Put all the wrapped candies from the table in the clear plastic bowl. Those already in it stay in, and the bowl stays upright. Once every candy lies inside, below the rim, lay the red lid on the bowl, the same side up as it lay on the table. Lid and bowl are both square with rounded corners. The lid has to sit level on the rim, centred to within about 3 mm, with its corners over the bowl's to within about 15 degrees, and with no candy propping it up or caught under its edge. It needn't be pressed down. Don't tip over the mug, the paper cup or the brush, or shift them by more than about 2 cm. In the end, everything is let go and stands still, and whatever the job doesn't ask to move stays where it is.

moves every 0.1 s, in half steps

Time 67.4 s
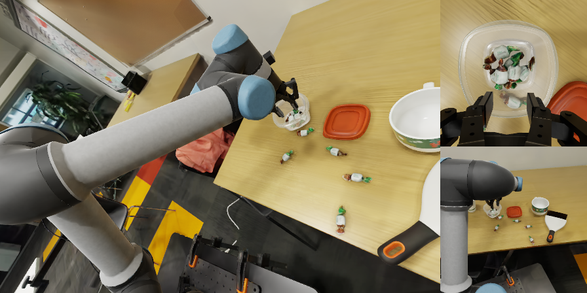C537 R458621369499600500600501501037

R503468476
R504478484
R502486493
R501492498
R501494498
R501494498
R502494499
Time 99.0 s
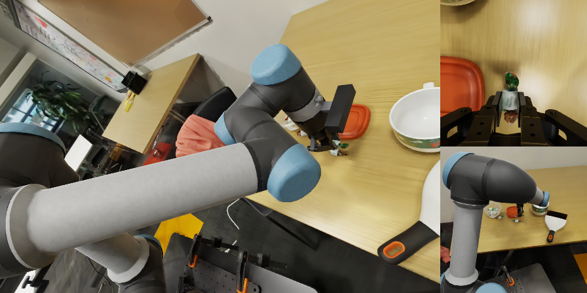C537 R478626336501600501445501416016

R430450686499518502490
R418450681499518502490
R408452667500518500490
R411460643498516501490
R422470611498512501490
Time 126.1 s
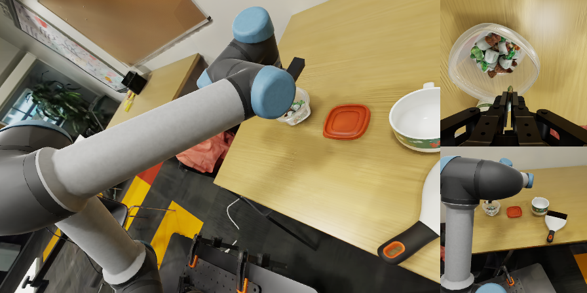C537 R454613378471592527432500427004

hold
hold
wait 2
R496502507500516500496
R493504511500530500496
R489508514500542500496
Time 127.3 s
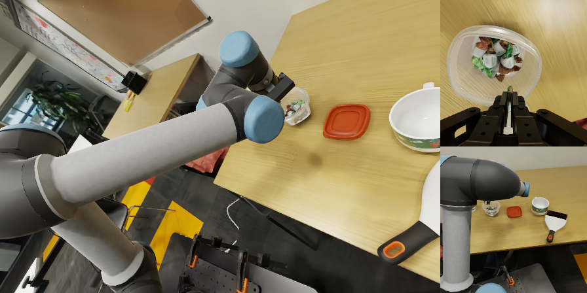C537 R453617381486592536408501461004

R496520501499522502496
R496518501500518500496
R496520499500510500496
R498520499
R498520499
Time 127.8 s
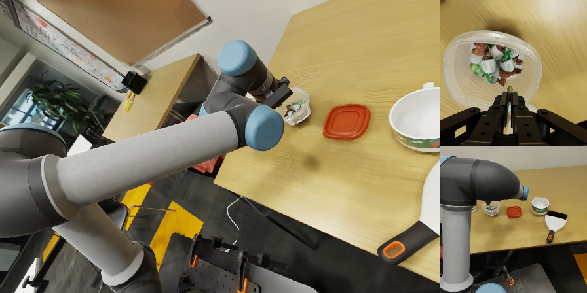C537 R453619382489592538404501471004

R498520499
R498518499
R498518499
R498518499
R496518499
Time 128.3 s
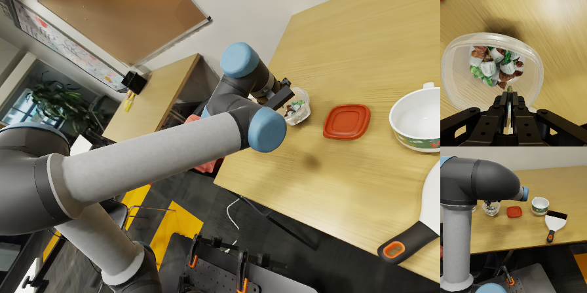C537 R453621382489592538404501471004

R495518497
R495518497
R497518497
R498516499
R498516499
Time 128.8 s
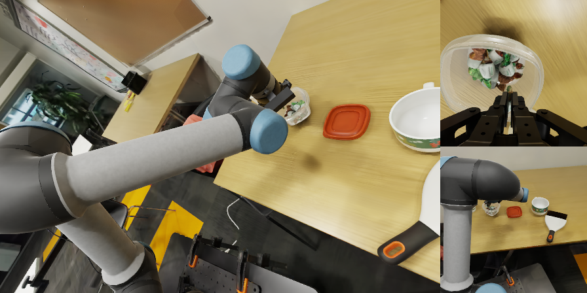C537 R453623382489592538404501471004

R498514499
R497514497
R497514497
R497516497
R498514499
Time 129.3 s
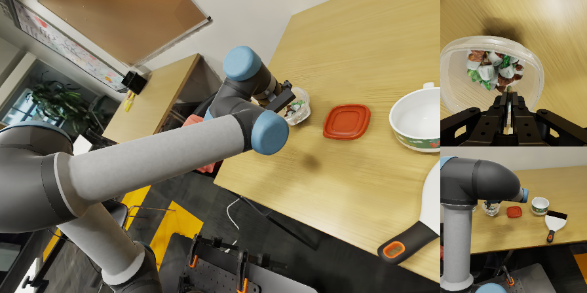C537 R453624382489592538404501471004

R498514499
R497512497498500501515
R497510497498500501515
R497508497499500502515
R498504499
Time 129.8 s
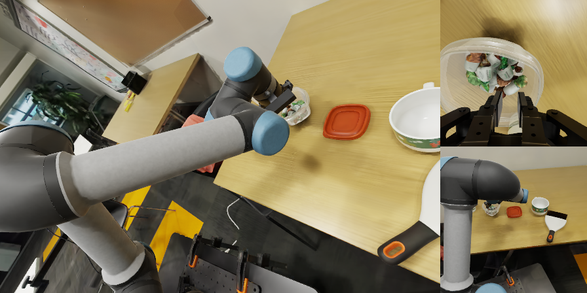C537 R453624381489592537404500471018

hold
hold
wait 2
R508506491486504496500
R516512485471510494500
R521514479460514491500
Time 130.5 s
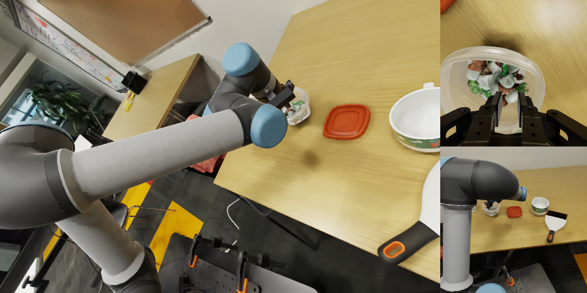C537 R454626380492596527403499474018

R519512480458516492500
R517514480460514491500
R518516482460514491500
R514516485460514491500
R513514488460516491500
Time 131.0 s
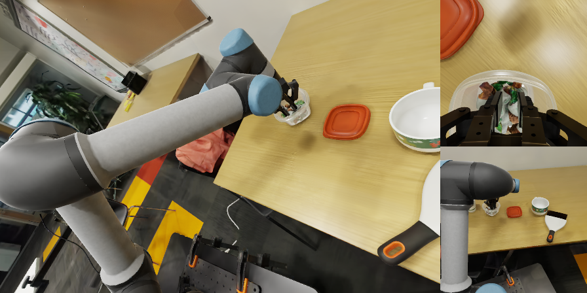C537 R459629375500600496401500486018

R507514488474510495500
R502512487489504499500
R498508478
R498502471
R498498473
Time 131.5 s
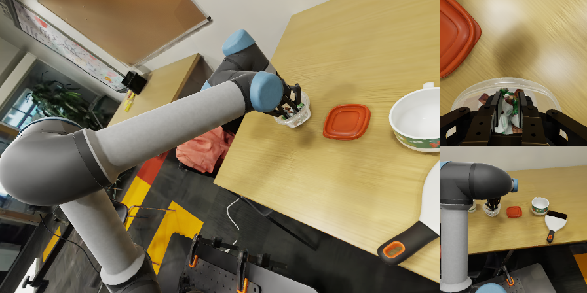C537 R459631371501599488401500489018

R500496485
R500496494
R502494501
R501492504
R502480506
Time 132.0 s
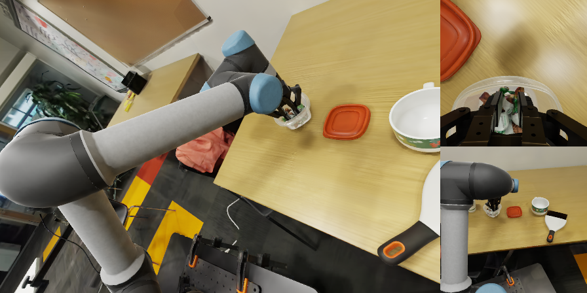C537 R459630370501599488401500489018

R501472502
R501462502
R501460502
R501458502
R501458502
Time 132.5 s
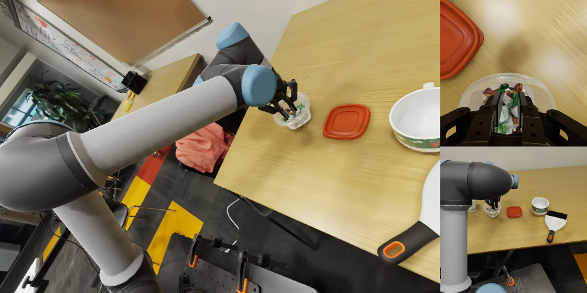C537 R459624370501599488401499489018

R501458502
R501472504
R504474501
R508472500
R508474498
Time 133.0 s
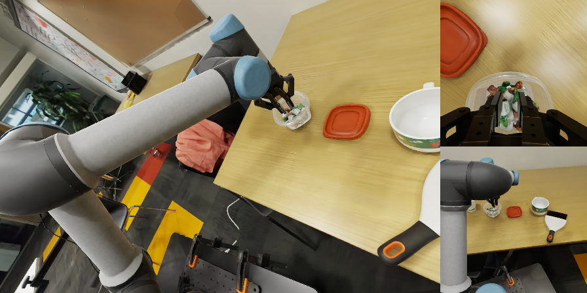C537 R459618370501599488401499489018

R506484500
R502492499
R502494501
R502494499
R502494499
hold
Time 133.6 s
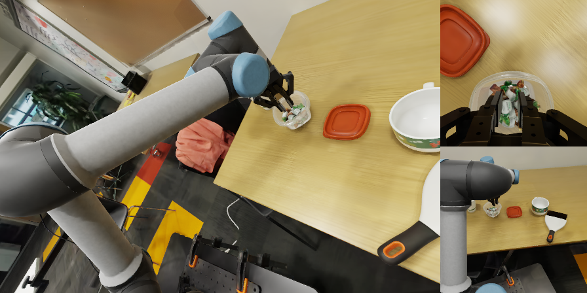C537 R460617370501599488401500489018

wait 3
R501500498
R507502494500494500500
R514506485502486501500
R523508479503476503500
R529512471504470505500
